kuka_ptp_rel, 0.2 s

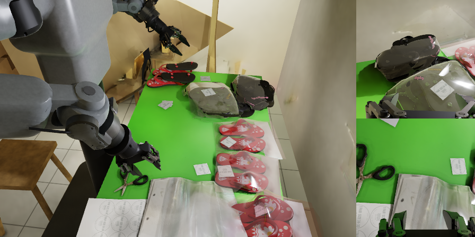R joints 30 -15 -97 136 -9 -15 -42, 270 -258 147, 29 28 -91, 90 23 36, 57. L joints 118 -69 -73 -135 -24 32 31, 292 344 218, 78 -19 -59, -25 -97 -1, 89. Camera 417 -737 748, -11 76 -64, 99 14 0

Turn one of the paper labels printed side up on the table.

R: PTP_REL {A1 -0.55, A2 7.55, A3 0.41, A4 0.36, A5 -5.27, A6 -1.06, A7 -4.52}
R: GRIP(56.9)
